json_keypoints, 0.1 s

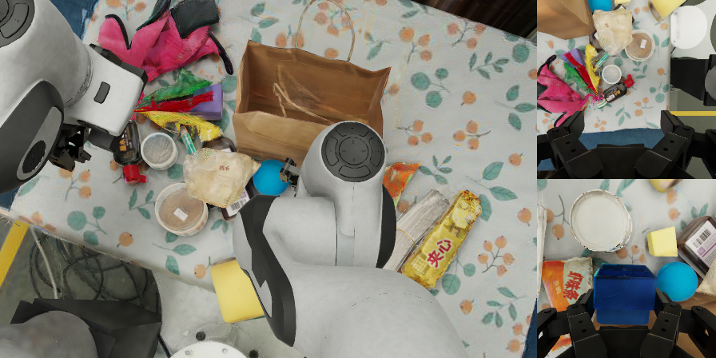R 390 -54 97, 1 4 -100, 7 100 4, 61. L 335 242 305, 0 -1 -100, -100 0 0, 85. Camera 203 -44 1125, 17 7 -98, 37 -93 0
{"right": {"points": [388.7, -59.6, 216.7, 386.6, -94.8, 95.0, 392.6, -13.9, 98.6]}, "left": {"points": [334.2, 242.7, 425.5, 282.2, 242.2, 305.2, 387.2, 241.8, 305.7]}}

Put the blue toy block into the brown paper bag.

{"right": {"points": [382.5, -60.7, 281.0, 382.1, -76.8, 160.3, 384.5, -35.9, 161.8]}}
